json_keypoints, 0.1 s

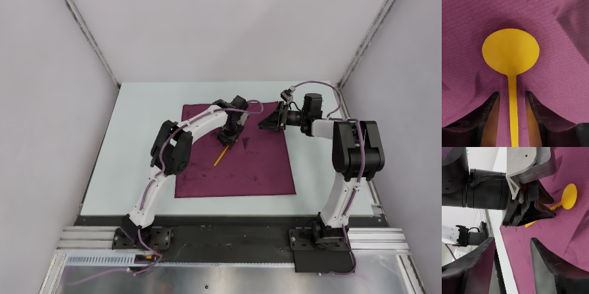R 407 -131 136, 26 95 -17, 35 -26 -90, 35. L 388 2 17, 19 -12 -97, -52 -85 0, 25. Camera -126 12 855, 51 2 -86, 1 -100 -2
{"right": {"points": [376.3, -245.6, 156.7, 397.4, -124.3, 160.7, 416.8, -138.6, 111.1]}, "left": {"points": [364.5, 16.5, 133.6, 376.0, -17.2, 16.8, 399.8, 21.4, 16.8]}}

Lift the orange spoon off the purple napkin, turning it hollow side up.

{"right": {"points": [376.3, -245.6, 156.8, 397.3, -124.2, 161.0, 416.9, -138.7, 110.7]}, "left": {"points": [365.0, 17.1, 134.3, 378.8, -14.7, 17.8, 399.4, 18.7, 17.7]}}
